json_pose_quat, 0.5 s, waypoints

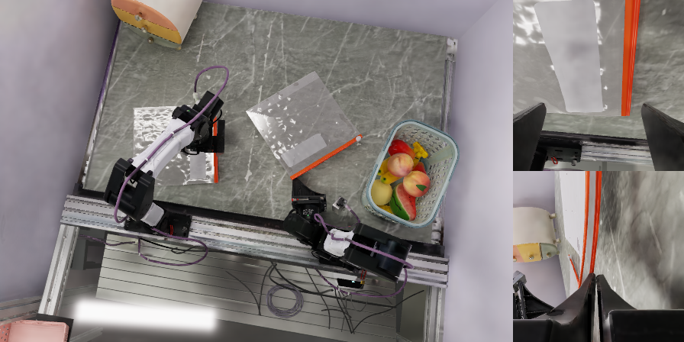R 197 -103 46, 95 11 -29, -26 -23 -94, 4. L 239 202 71, 8 3 -100, 14 -99 -2, 91. Camera -52 -11 1371, 19 3 -98, 17 -99 0
{"right": {"position": [0.197, -0.103, 0.046], "rotation": [0.401, -0.650, 0.472, -0.440], "gripper": 0.004}, "left": {"position": [0.239, 0.202, 0.071], "rotation": [0.013, -0.997, -0.069, -0.041], "gripper": 0.091}}

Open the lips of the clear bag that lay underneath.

{"right": {"rotation": [0.402, -0.649, 0.474, -0.440], "gripper": 0.000}, "left": {"position": [0.246, 0.195, 0.021], "rotation": [0.021, -0.994, -0.107, -0.031], "gripper": 0.092}}
